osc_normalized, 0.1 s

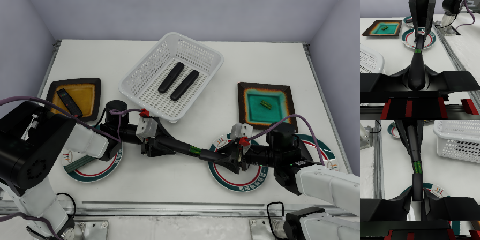R 215 -126 64, 26 89 -36, 95 -31 -6, 32. L 250 20 71, -14 -98 -12, -99 14 2, 35. Camera 1 5 707, 47 -1 -88, -2 -100 1

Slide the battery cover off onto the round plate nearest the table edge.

[0.000, 0.000, 0.000, 0.000, 0.000, 0.000, 1.00, 0.000, 0.001, -0.003, 0.000, 0.000, 0.000, 1.00]
